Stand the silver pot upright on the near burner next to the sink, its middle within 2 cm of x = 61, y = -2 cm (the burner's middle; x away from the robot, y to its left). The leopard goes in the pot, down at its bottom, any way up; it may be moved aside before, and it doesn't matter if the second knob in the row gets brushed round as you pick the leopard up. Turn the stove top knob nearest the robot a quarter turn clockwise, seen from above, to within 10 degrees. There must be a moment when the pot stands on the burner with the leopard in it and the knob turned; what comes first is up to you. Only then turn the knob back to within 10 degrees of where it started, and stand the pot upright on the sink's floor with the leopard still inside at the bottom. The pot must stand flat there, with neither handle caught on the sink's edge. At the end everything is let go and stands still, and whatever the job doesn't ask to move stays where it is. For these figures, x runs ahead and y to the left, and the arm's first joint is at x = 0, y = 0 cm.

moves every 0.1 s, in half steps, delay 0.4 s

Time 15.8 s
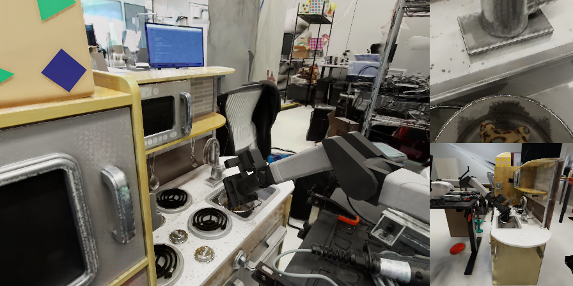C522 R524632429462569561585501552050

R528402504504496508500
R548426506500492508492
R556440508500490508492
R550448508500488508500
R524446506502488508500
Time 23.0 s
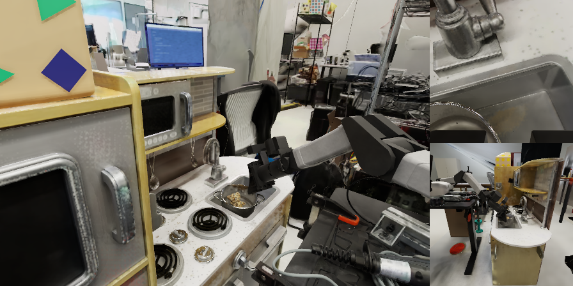C522 R536620437449563558580510559005

R434412436506490504496
R442428438506490504496
R450438438506492504496
R452440438506492504496
R450436440506492506496
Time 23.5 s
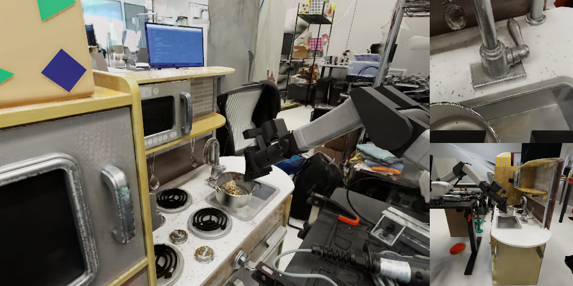C522 R528606428446563556577510563005

R448438446508492506496
R452440454508494506496
R460444460508496506496
R476444476506498506496
R482448484506500506496
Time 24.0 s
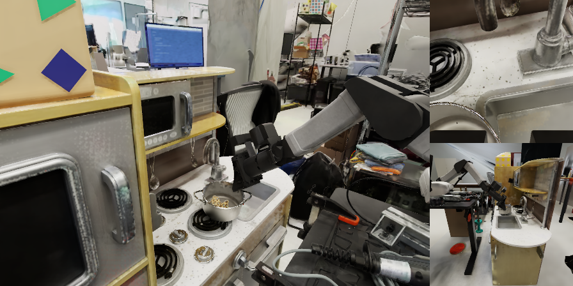C522 R518607414442563551572510568005

R486452488506502506496
R486456486506502504496
R484460482
R484464480
R490464484
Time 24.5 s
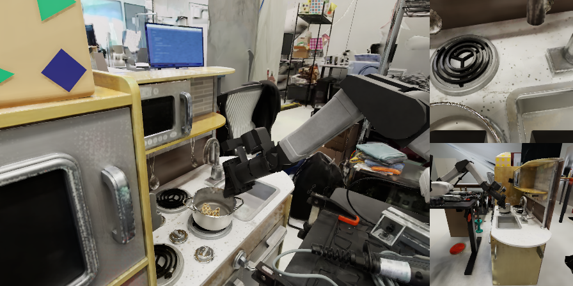C522 R513607408441562551571510570005

R494468486
R496470486
R494474482
R494474482
R496474484
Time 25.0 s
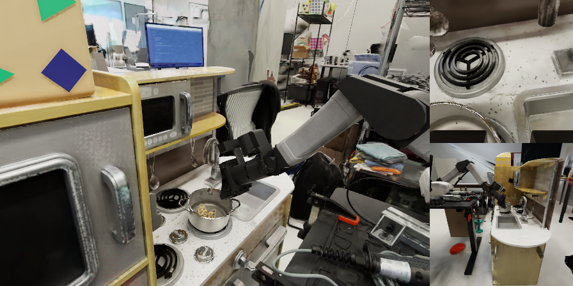C522 R510607406440561552571510570005

R498476484
R500474486
R500474486
R500474488
R498476492
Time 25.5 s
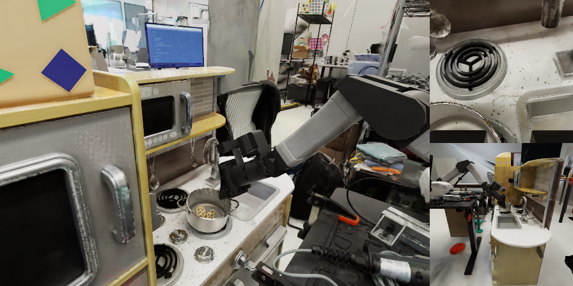C522 R509607405440560553571510570005

R498474500
R500476504
R498476508
R498480508
R498490506
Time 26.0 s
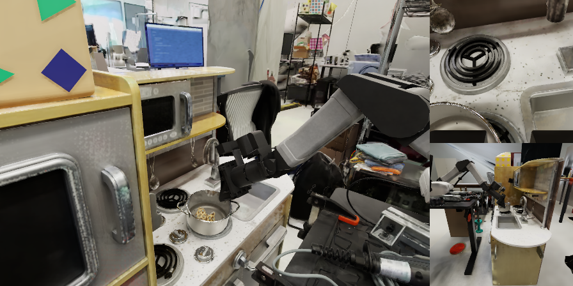C522 R509607403441562552571510570005

R500498504
hold
R502502504
hold
R500508502
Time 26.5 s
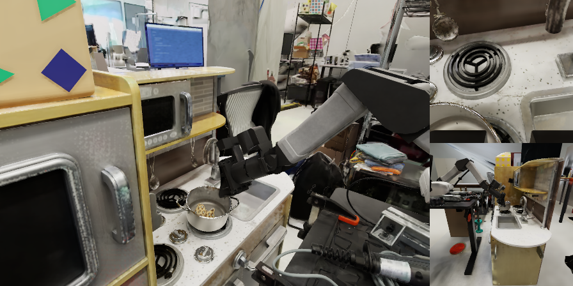C522 R509604403440560552571510570005

R500514500
R500520500
R502528498
R504534498
R506542494
R508546492
R508548490494498496496
R510548488494498496496
R508548488494498496496
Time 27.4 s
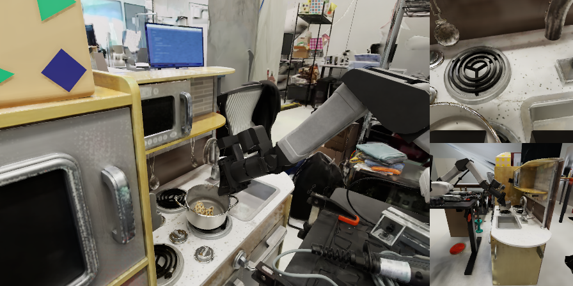C522 R508603404439558554571510570005

R508548488494500496536
R508548488494500496536
R510548488494500496529
R510546488494500494507
R508532490494500496500
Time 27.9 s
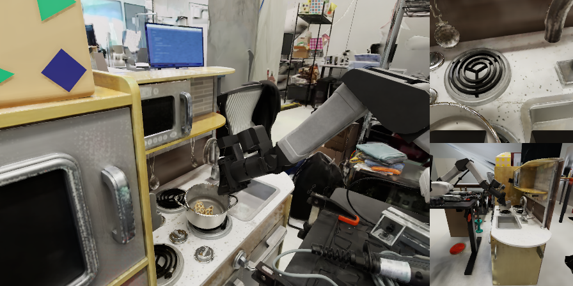C522 R508603405439558554571509570008

R504512496
hold
hold
hold
R496486502
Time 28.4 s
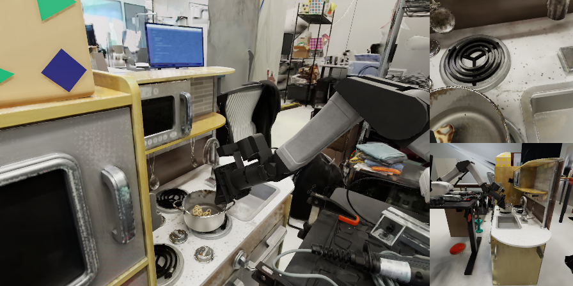C522 R509609403440560553571510570040

R494474506
R488452512
R482428520504498504500
R480394524508500506500
R480364524512500508500
R478342522516498512500
R476356526518498512500
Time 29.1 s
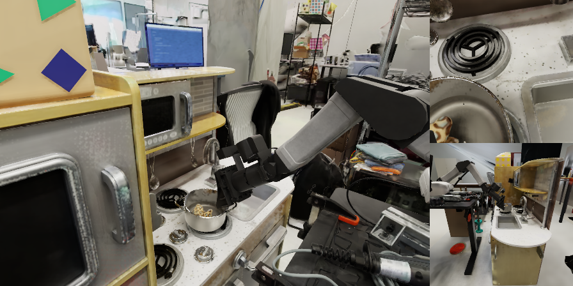C522 R511611401442565549571510570040

R482366516516496510500
R492400492512488502500
R494414474512480496500
R490426452514470492500
R484434438516460490500
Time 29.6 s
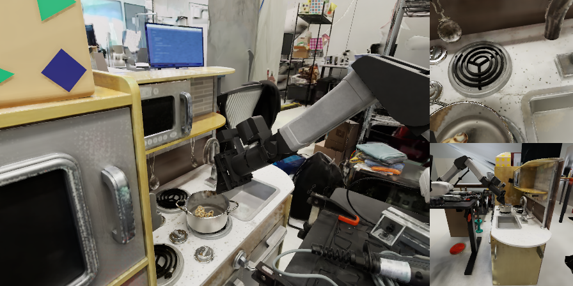C522 R510596402441563550571510570040

R480440422518452488500
R482444418520448486500
R484444422520448486500
R484444430522448486500
R484446446522448486500
